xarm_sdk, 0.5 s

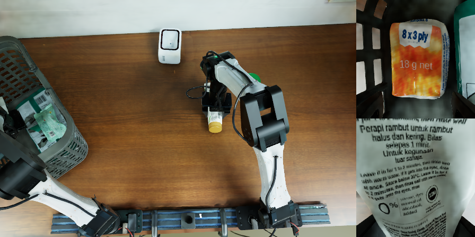R 359 -112 23, -32 2 -95, -6 -100 0, 55. L 319 618 66, 12 37 -92, 53 -81 -26, 65. Camera 21 16 906, 35 1 -94, -3 -100 -2
right.set_servo_cartesian([358.6, -112.3, 23.2, -179.9, 18.5, -3.4])
right.set_gripper_position(479)
left.set_servo_cartesian([319.3, 618.4, 66.4, -164.2, -17.2, 28.3])
left.set_gripper_position(564)

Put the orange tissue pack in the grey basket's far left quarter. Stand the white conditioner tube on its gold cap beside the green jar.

right.set_servo_cartesian([358.7, -112.1, 23.4, -179.9, 18.5, -3.4])
right.set_gripper_position(131)
left.set_servo_cartesian([330.2, 621.9, 103.0, -163.3, -21.6, 27.9])
left.set_gripper_position(571)
